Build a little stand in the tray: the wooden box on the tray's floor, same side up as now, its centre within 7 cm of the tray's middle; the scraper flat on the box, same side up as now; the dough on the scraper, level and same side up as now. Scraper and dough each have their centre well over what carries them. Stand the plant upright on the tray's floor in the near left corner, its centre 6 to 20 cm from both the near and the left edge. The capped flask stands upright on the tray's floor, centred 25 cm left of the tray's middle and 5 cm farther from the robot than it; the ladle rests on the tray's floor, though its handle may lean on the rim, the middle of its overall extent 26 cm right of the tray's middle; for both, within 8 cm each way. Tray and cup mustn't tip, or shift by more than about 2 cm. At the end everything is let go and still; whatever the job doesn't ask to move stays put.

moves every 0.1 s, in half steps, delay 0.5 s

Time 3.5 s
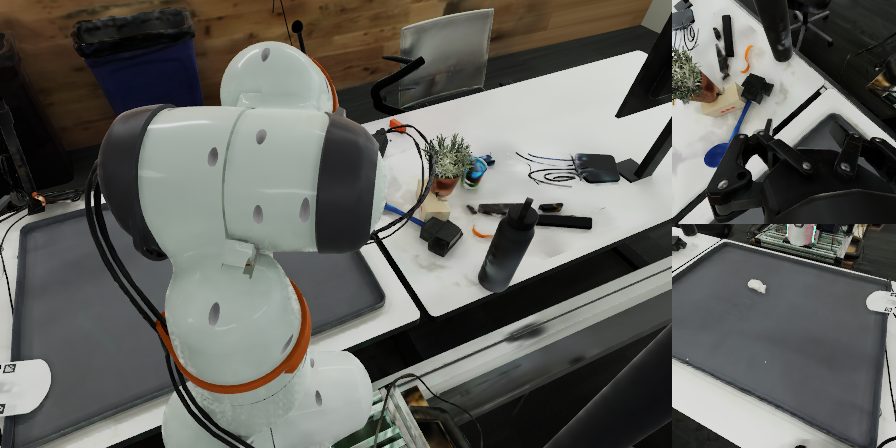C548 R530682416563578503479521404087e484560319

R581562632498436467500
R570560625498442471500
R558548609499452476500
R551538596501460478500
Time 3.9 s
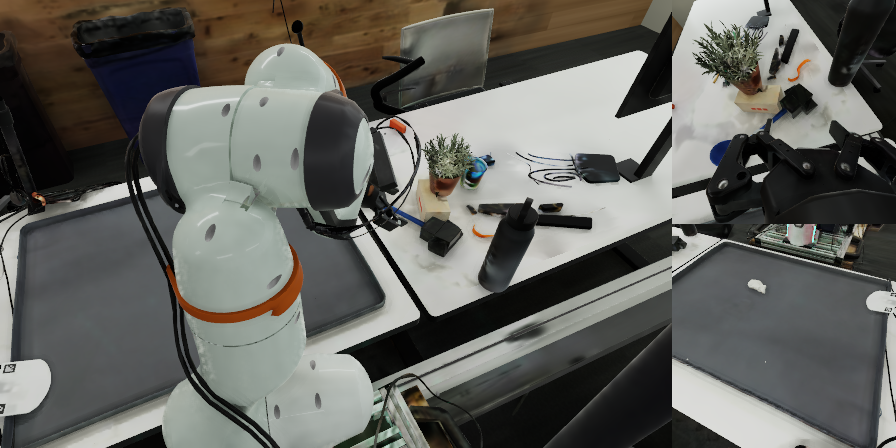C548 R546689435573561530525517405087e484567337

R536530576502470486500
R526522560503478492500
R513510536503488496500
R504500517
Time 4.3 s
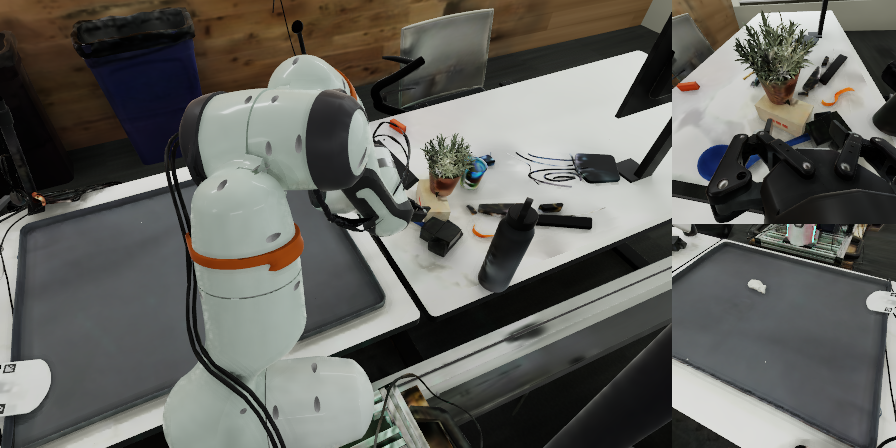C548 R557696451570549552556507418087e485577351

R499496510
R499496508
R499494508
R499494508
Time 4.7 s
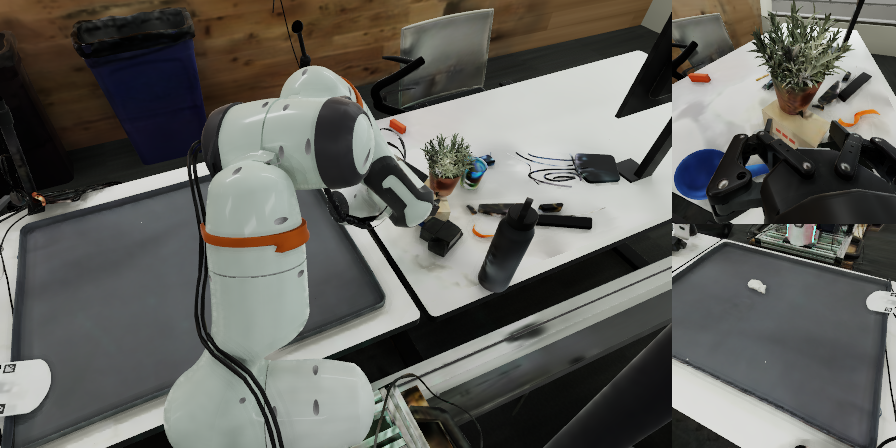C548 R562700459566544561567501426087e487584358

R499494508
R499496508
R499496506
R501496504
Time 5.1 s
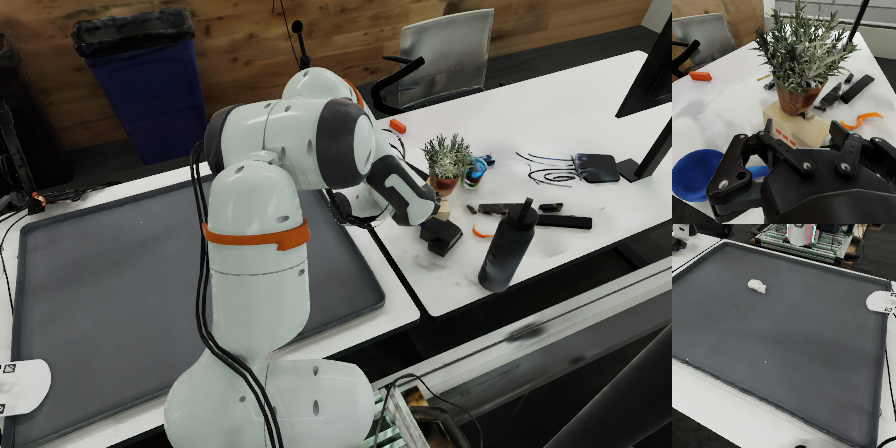C548 R562701459566544561568501426087e487584359

R502496502
R500496500
hold
hold
hold
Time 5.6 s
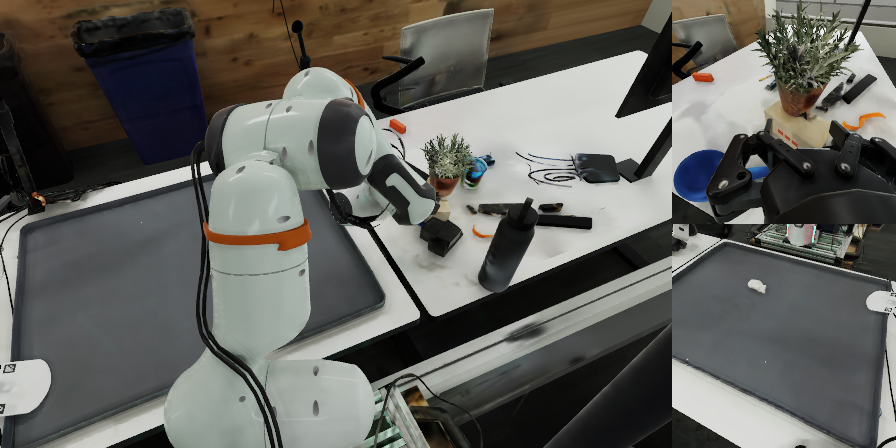C548 R562700460565544562568502427087e488584359

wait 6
R515506510500502498500
R529512524
R540516534501502496500
R547524543
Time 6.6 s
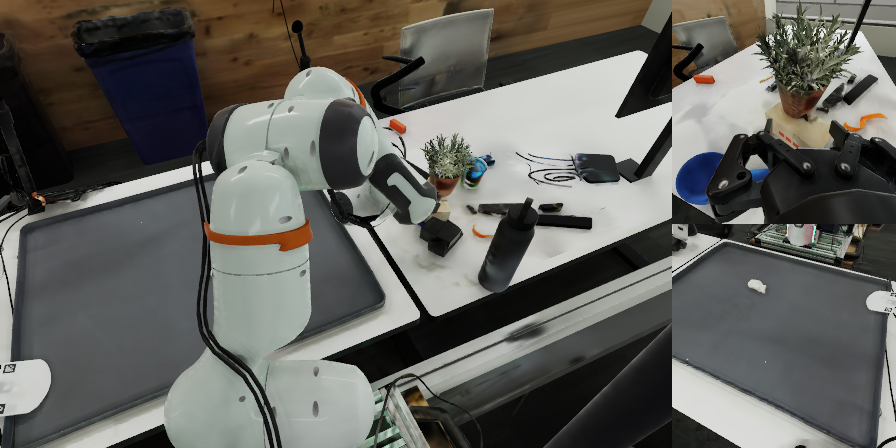C548 R562700461565543562568503427087e488585359

R546530547499500494500
R544534548499500494500
R540534550499500494500
R536530549501498494500
R534526547
R534522545501500494500
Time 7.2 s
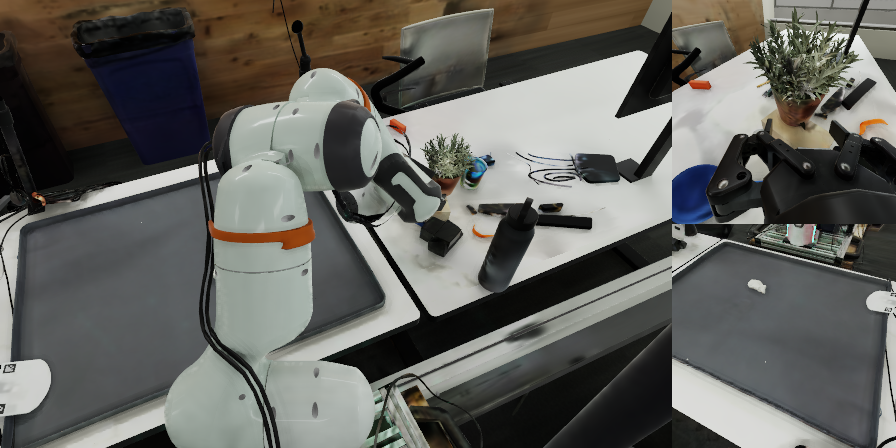C548 R568699463567541562567503426087e490587360

R534518543
R533518541501500494500
R522518531
R513518522
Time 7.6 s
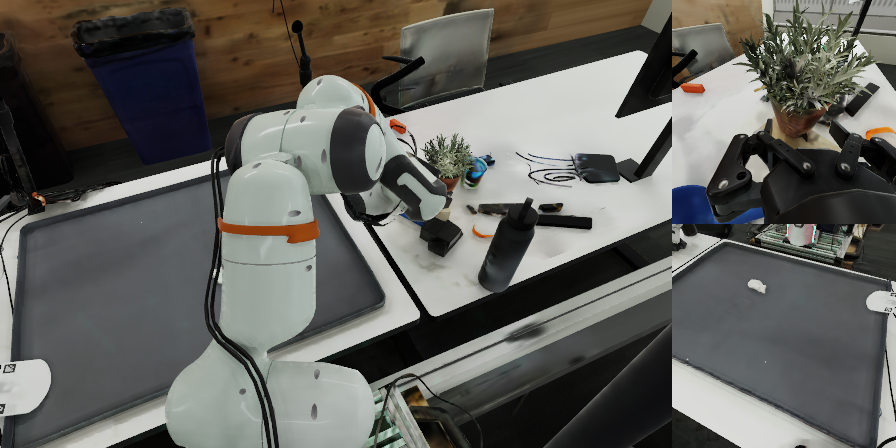C548 R573701468568539562567502426087e492592364

R504514515
R501510508
R501510508498500498460
R501510508498500498460
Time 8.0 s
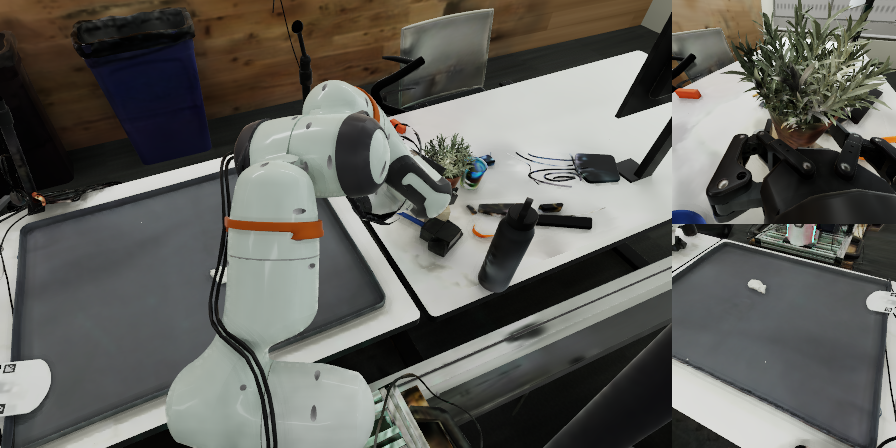C548 R577701471569536563567502426087e493595366

R501510508498500498460
R501510508498500498460
R501510508498500498460
R501510508498500498460
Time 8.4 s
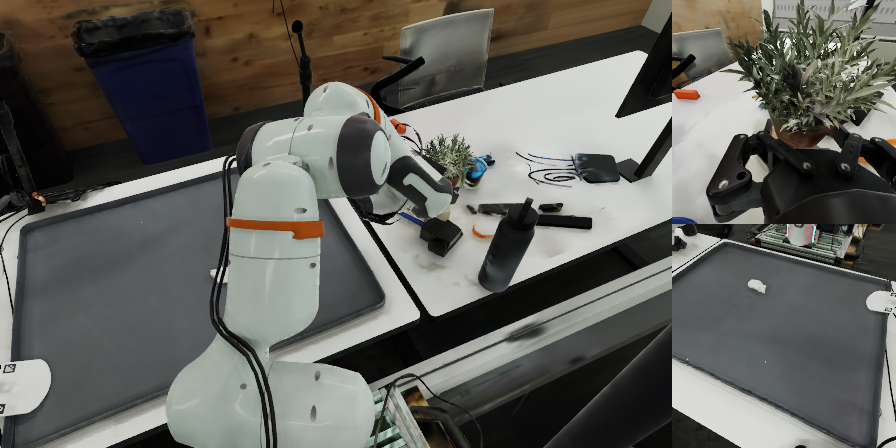C548 R577702472569536563567501426084e494596366

R501510508
R499510506
R499510504
R498510502
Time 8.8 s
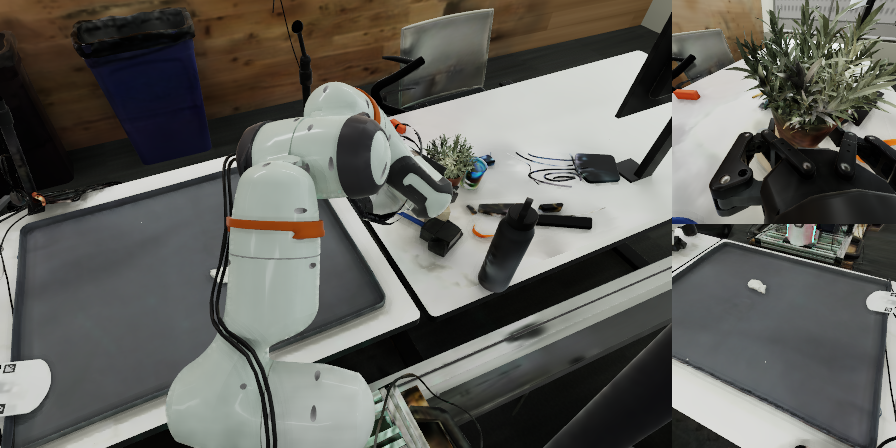C548 R577701472569536563567501426079e494596366

R498510502
R498510500
R498510500
R498510498
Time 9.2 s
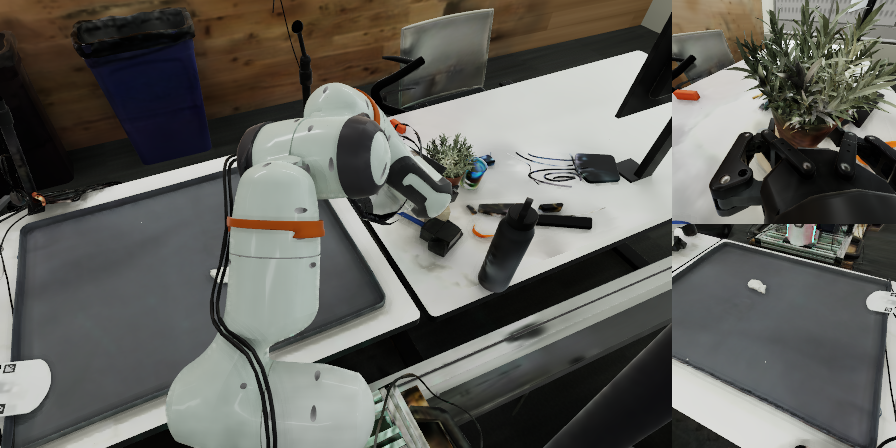C548 R577701473569535563567501426079e494596367

R498510498
R498510498
R498510498
R498510498
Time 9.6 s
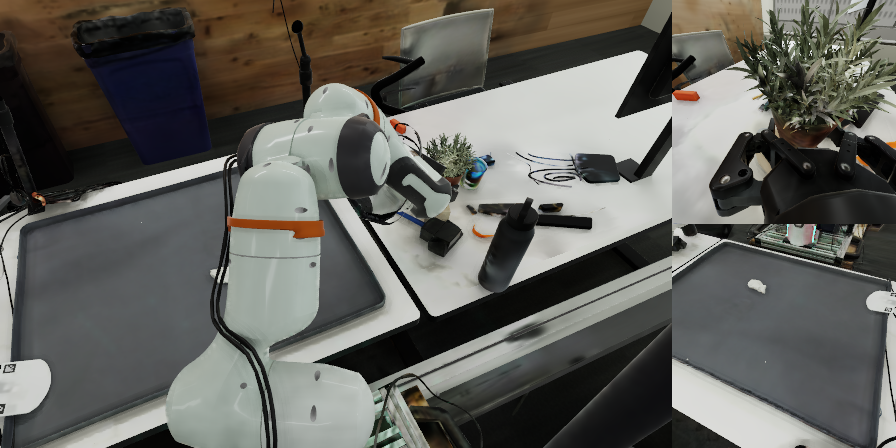C548 R578701473570535563567501425079e494597367

R495492493
R491472491
R482446483
R473420476498502502490
R446414454500514502490
R422414433500526500490
R386430404502538500490
R361444382502548498490
R347456362501556496490
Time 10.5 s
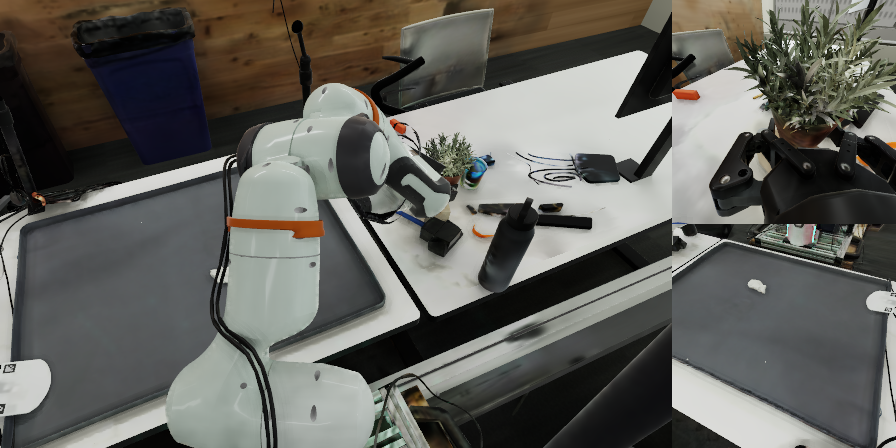C548 R576701473570536562567500426079e492595366

R343462351499558496490
R343462349499560496490
R347460352499560496490
R352458357501560496490
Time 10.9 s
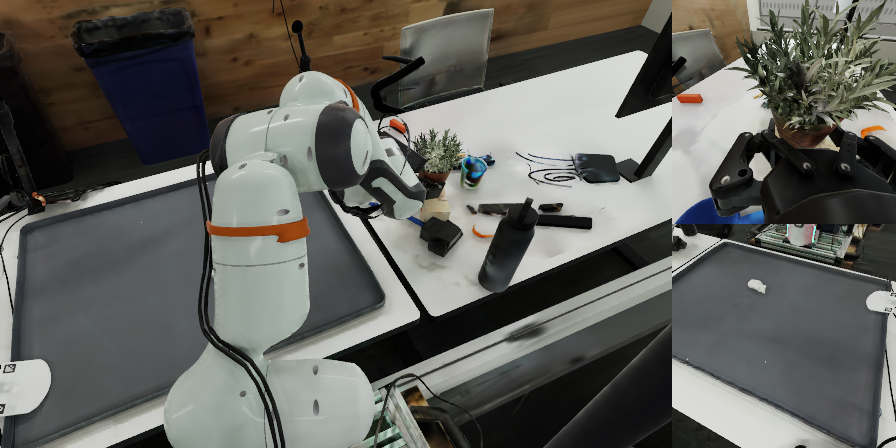C548 R562695467578537550554501416079e483588362

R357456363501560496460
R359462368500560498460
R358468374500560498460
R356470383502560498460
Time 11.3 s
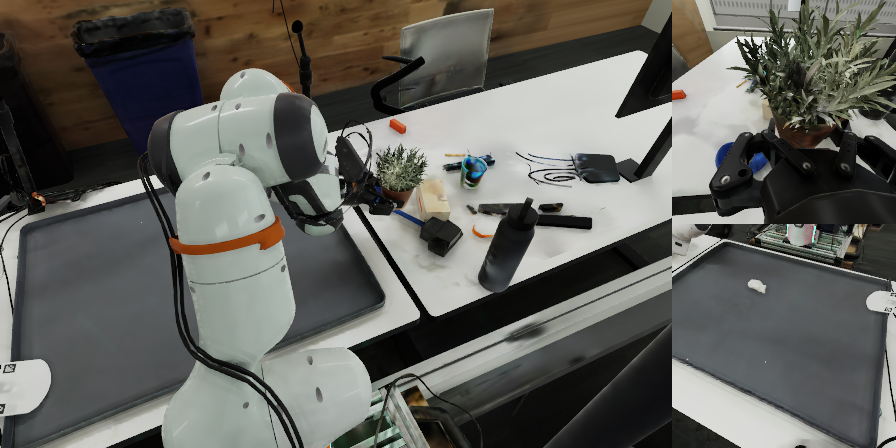C548 R535697448590537523525500403076e470583356

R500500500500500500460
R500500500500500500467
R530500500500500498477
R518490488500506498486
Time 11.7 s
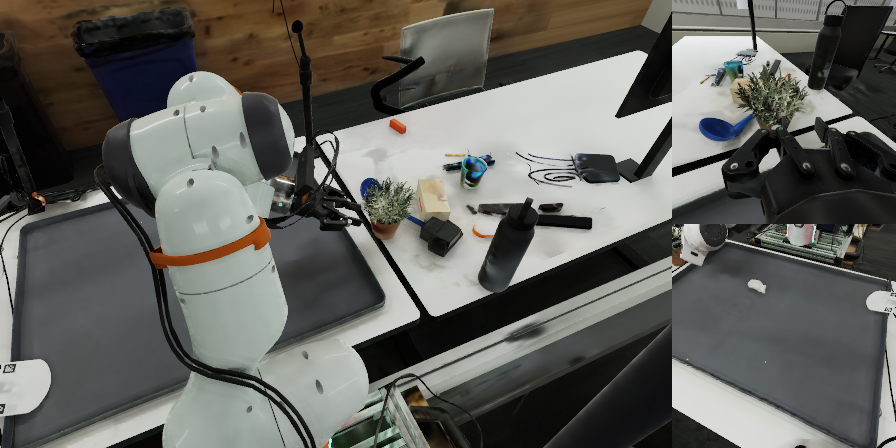C548 R511695428593536493494498400041e461582353

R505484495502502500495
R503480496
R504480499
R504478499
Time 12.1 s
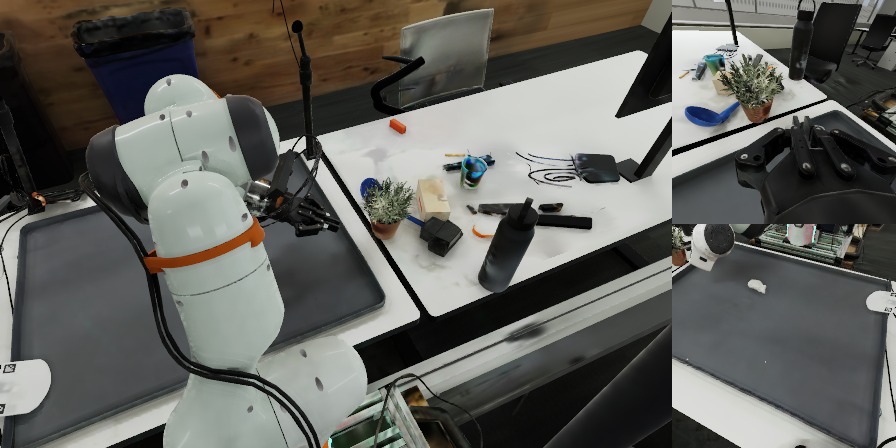C548 R504696424592537487487496401004e458583353

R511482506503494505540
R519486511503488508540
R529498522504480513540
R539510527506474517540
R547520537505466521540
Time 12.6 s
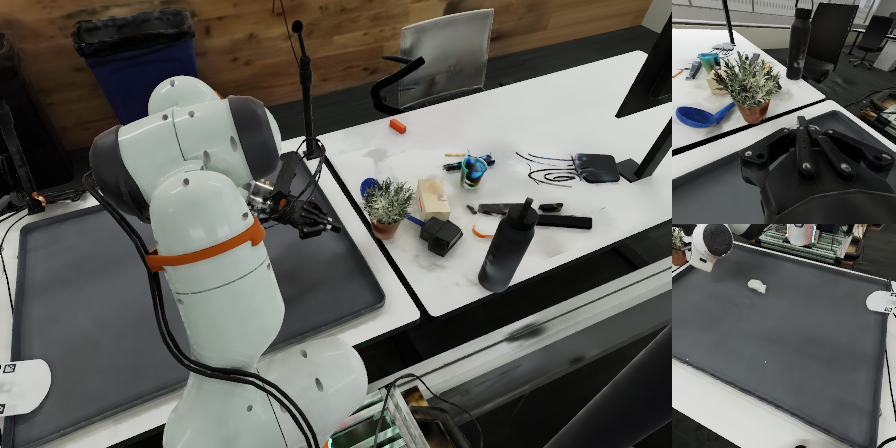C548 R504697423592537486487496401000e458583353

R551524541507462525540
R551526541508460527540
R547526539508462527540
R540522532507466523533
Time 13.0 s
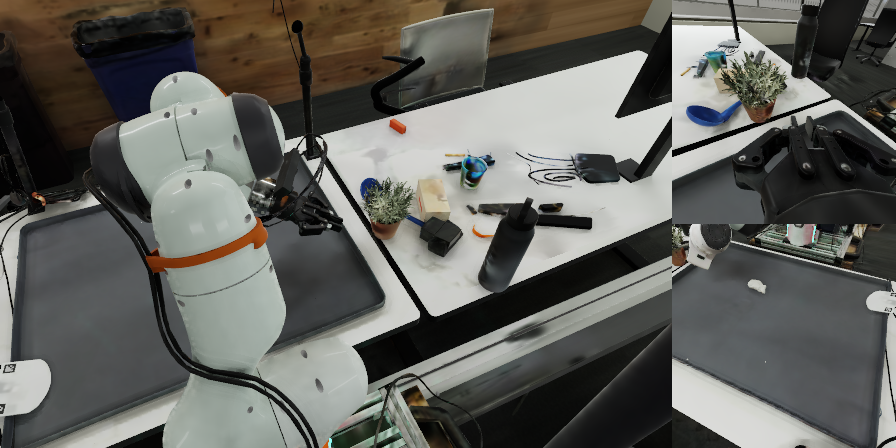C548 R505697427590542493493497400029e461581352

R531520526505470521524
R522518519504476515515
R514516516505480511507
R505510505501488506500
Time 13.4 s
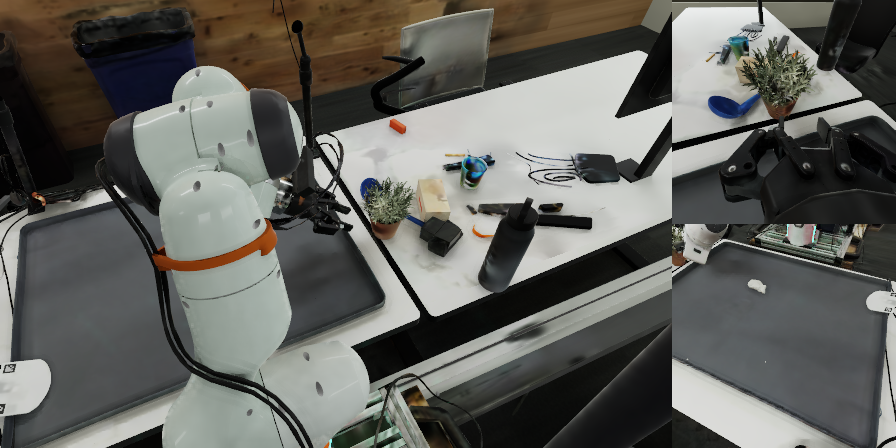C548 R513702436584553511512502401063e466578350

R501504496500494502500
R497502492
R497502492
R497502492
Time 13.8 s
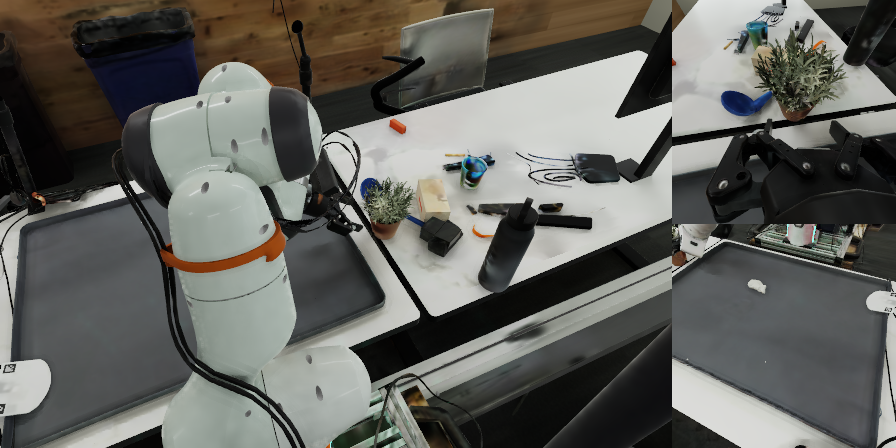C548 R517704442577560522524506403087e471576350

R497502492
R497502494
R499500494
R499498496
R500496498
hold
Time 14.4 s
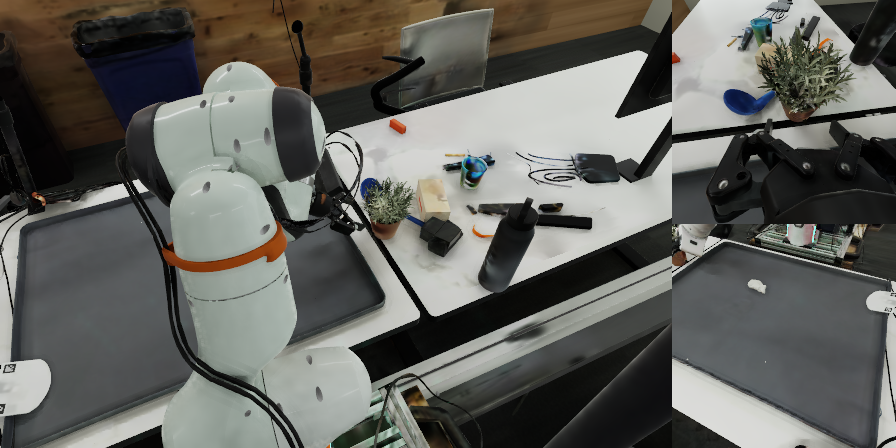C548 R517705442576561523525506403087e472576350

hold
hold
hold
hold
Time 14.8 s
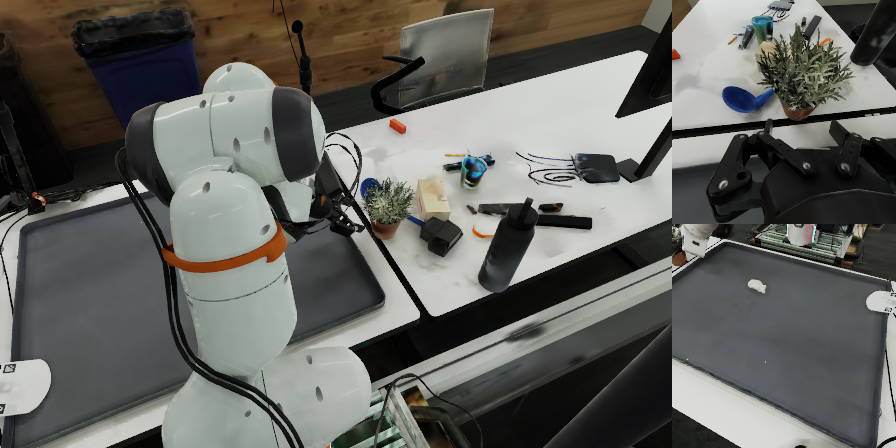C548 R517705441576561524527505404087e472576349

hold
R515516508
R526532514498502498500
R538546515497504495500
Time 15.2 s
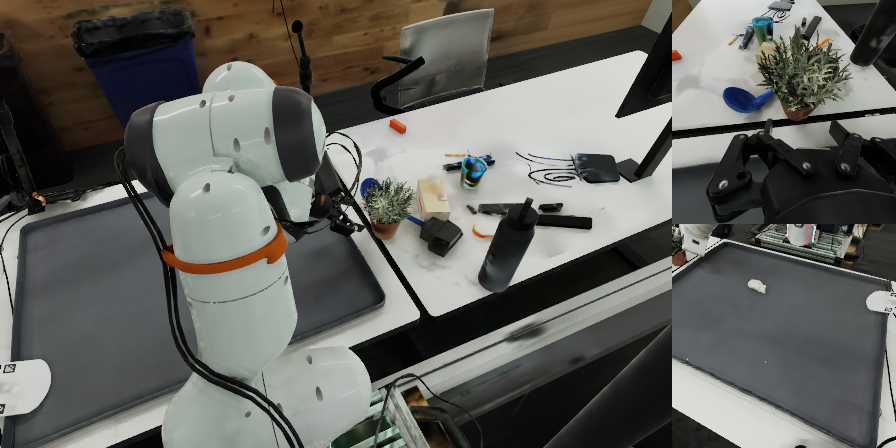C548 R517705441576561524527505404087e472576349

R544556518495506493500
R547556525495506493500
R547554529495506493500
R548546531497506494500
R549542529497506494500
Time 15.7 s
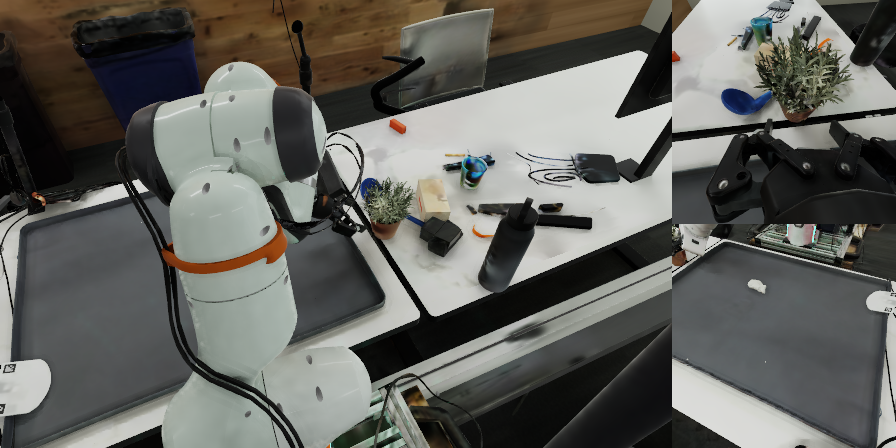C548 R520706441576561524526505404087e472577350

R547538529499506494500
R545534526499504494500
R543530526499504496500
R541528524499504496500
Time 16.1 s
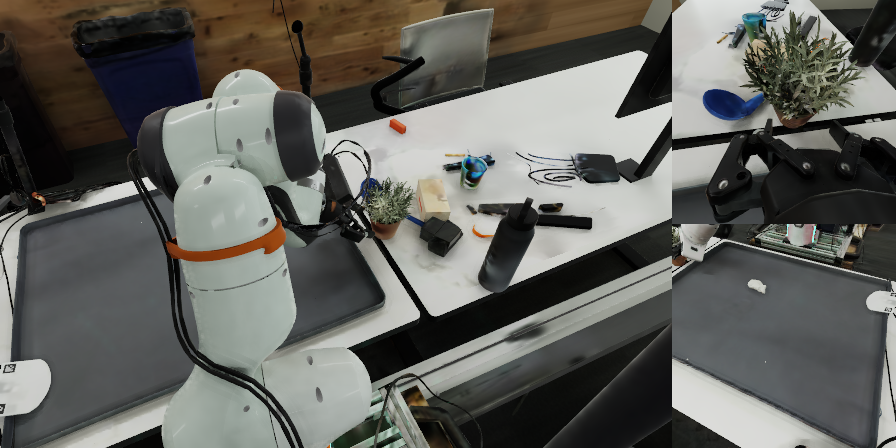C548 R526712441578559520523502403087e472581355

R541526524501506496500
R541526522501506496500
R530522518
R518520515
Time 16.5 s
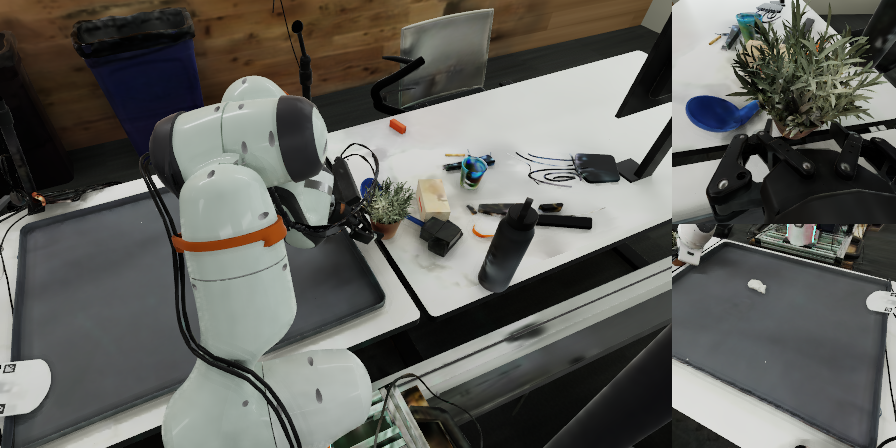C548 R532715443580557518521500402087e472585359

R507516509
R501512506
R501510506498500500460
R501510506498500500460
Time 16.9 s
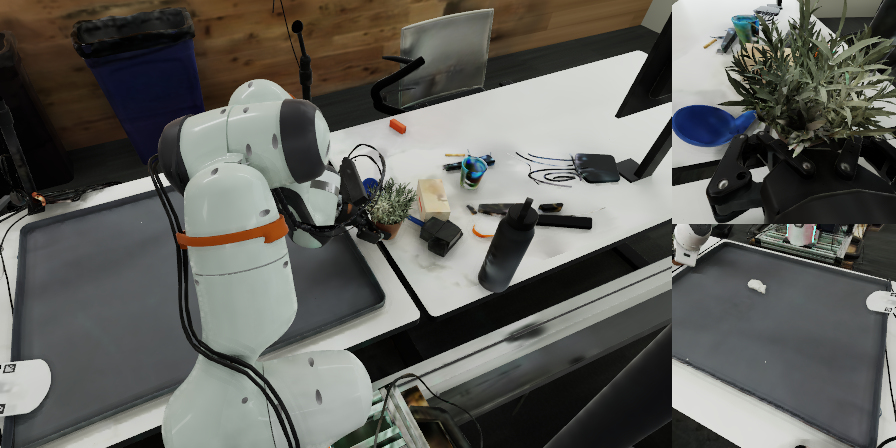C548 R537716444582555516519500402087e473588361

R501510506498500500460
R501510506498500500460
R501510506498500500460
R501510506498500500460
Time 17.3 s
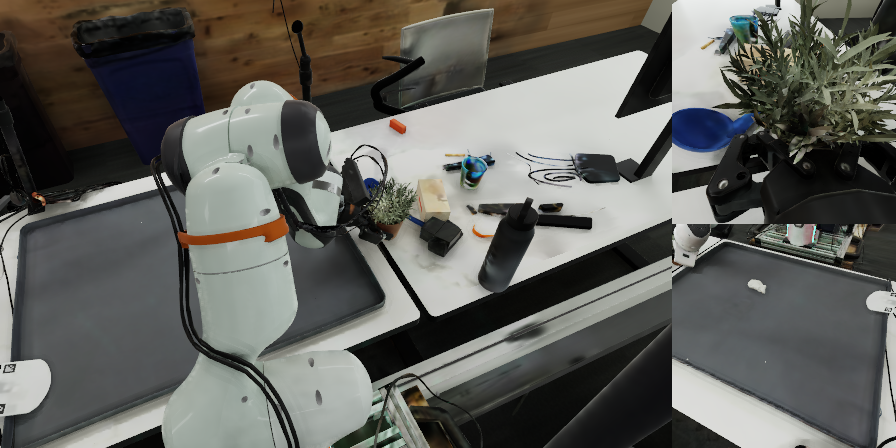C548 R537717444582555516519500402084e473588362

R501510506
R501510506
R499510504
R500510502
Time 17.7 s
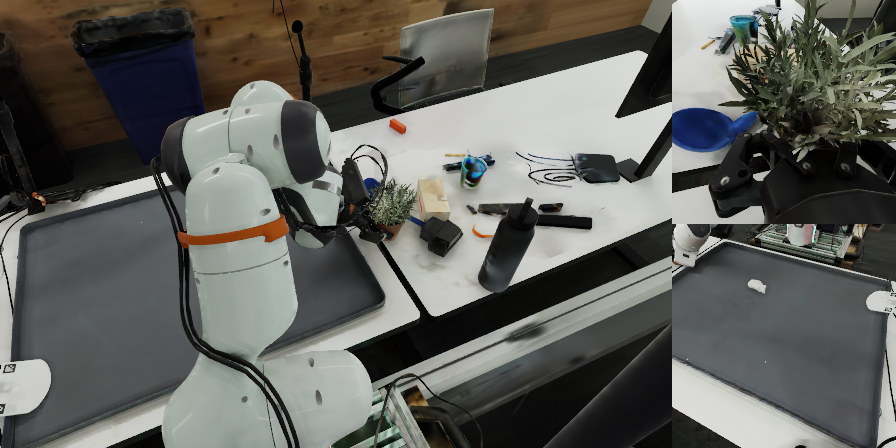C548 R537717444582555516519501402081e473588362

R498510500
R498510498
R498510498
R499510496
R499510496
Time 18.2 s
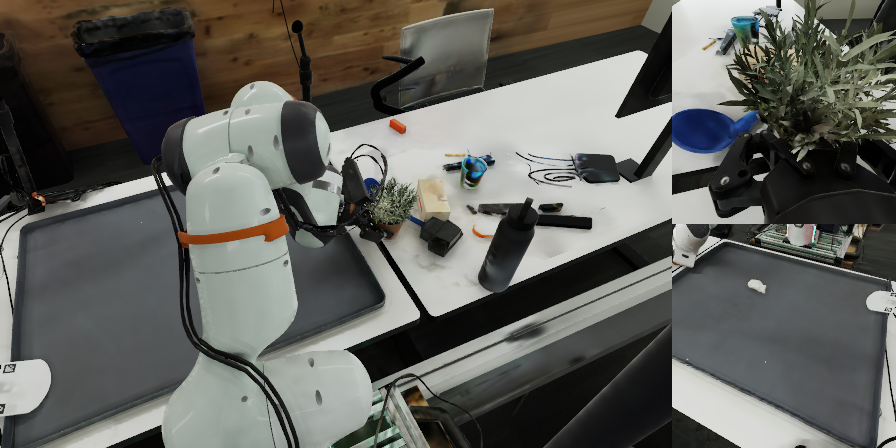C548 R538717445582555516519501402081e473589362

R499510496
R497510495
R497510495
R493492493
R489476492
R481448489
R474422486498504502490
R453400471500510500490
R441382456500518498490
R411376425500530498490
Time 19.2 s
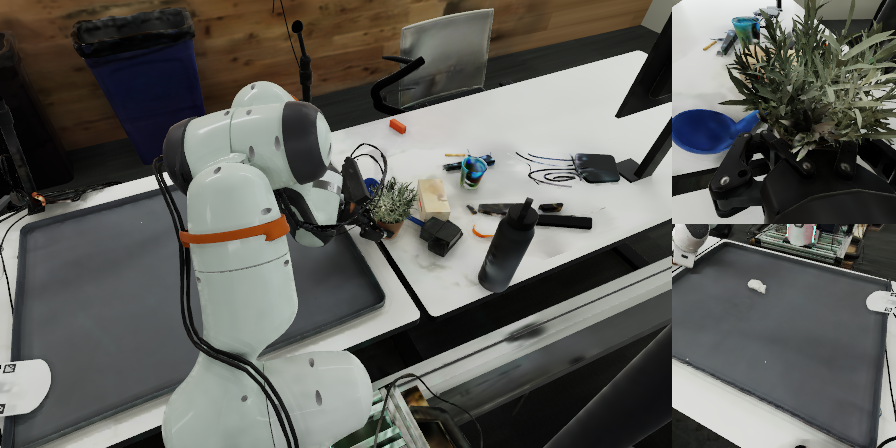C548 R538717445582554516519500402081e474589362

R388376404500538498490
R366386385500544498490
R356394375498548498490
R352414369498554498490
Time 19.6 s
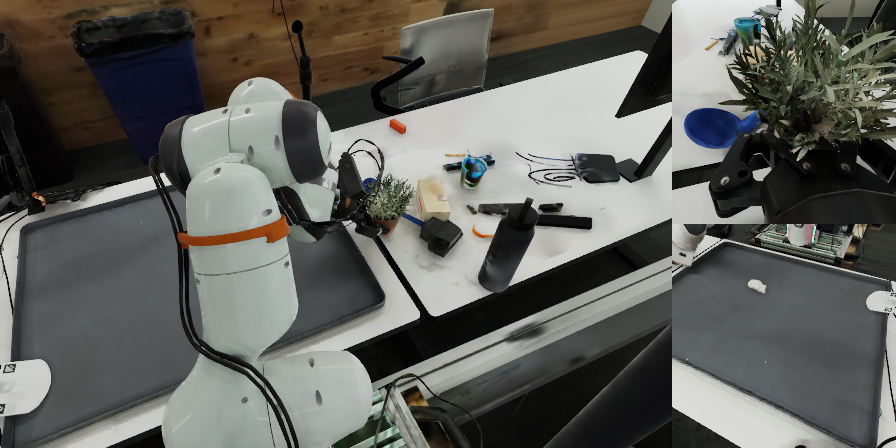C548 R533711445582556513515500401081e472586359

R354430369501556496490
R356444375505558495490
R357454380505560495490
R356460383505560493490
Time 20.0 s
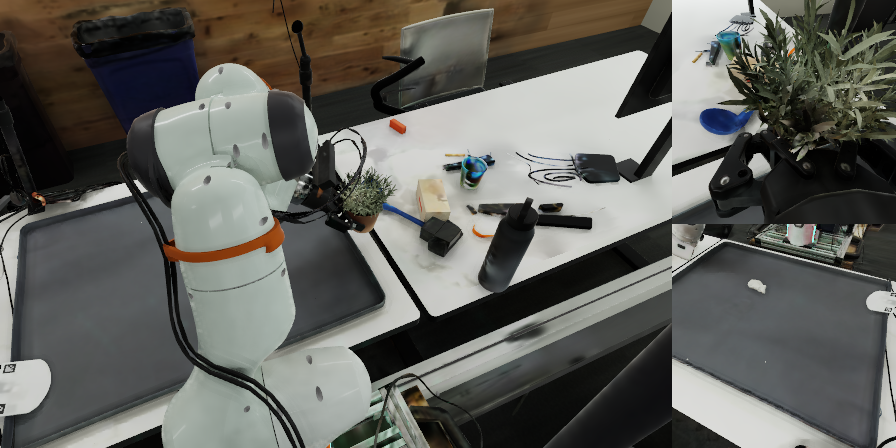C548 R514700434583556495494499400081e468580352

R354462387503560492490
R353466391503560490490
R351468393503560490490
R351468395501560490490
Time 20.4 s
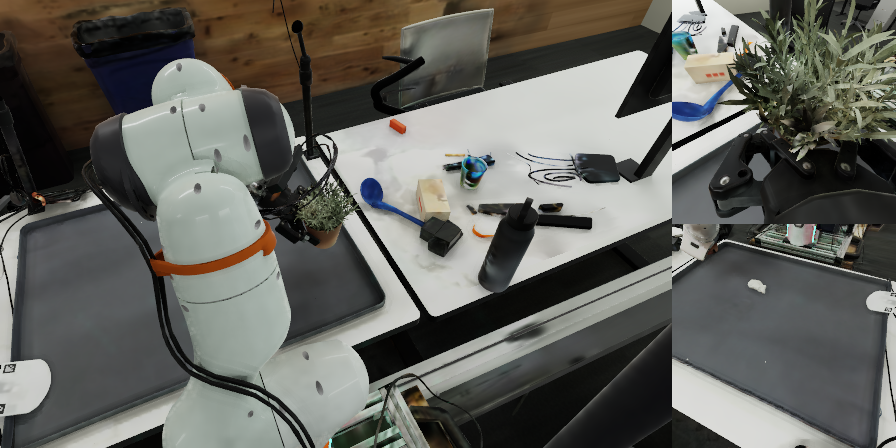C548 R490695415577557471467497406081e462578348

R351466393501562490490
R351466393499562490490
R351464393500560488490
R351464393500560488490
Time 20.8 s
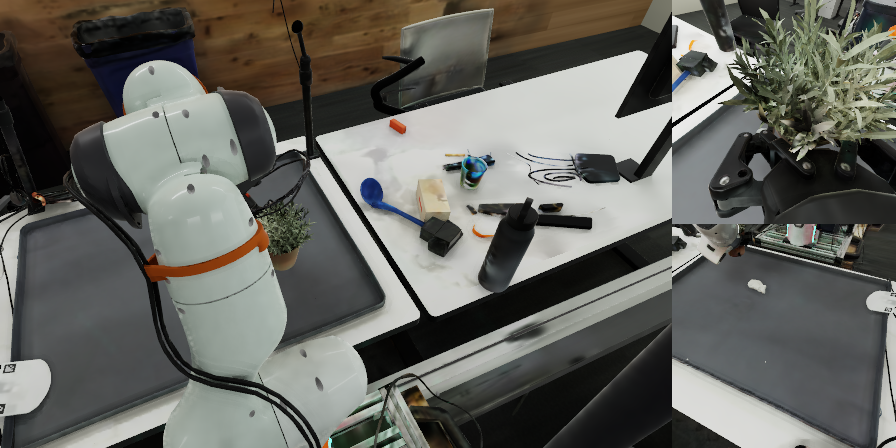C548 R466694398565557450440497420081e457579348

R351464391500558488490
R352464389500558488490
R354464385498558488490
R357470382499558490490
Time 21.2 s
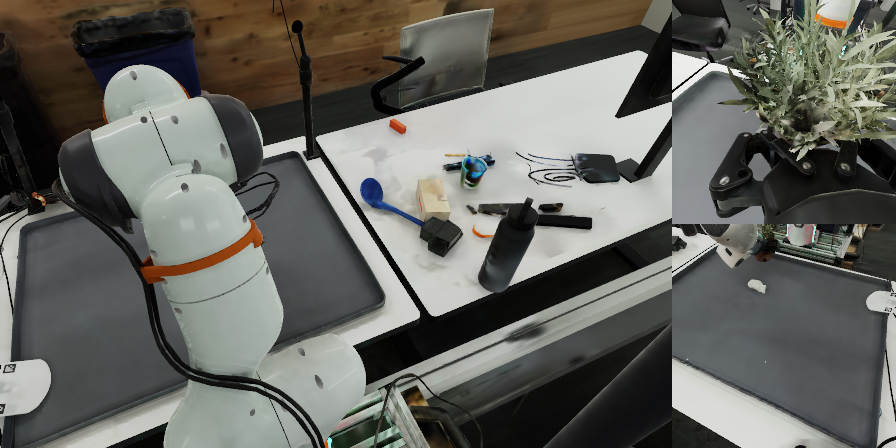C548 R441694383546557432419496442081e453580347

R359476380501560490490
R365482379501558490490
R371484379501558490490
R394494393501550490490
